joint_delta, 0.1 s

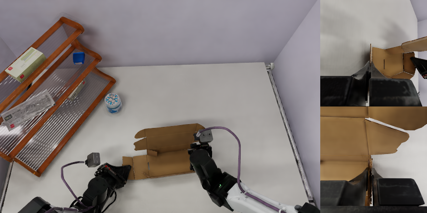R joints 39 85 31 16 26 19, 312 -136 53, 83 10 -55, 11 -99 0, 8. L joints -34 94 7 63 -11 -58, 271 118 27, 85 -35 -39, 7 -67 74, 1. Camera 58 13 918, 46 -3 -89, -4 -100 1

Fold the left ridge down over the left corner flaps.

R500500498507505504514 L498506502499496504499
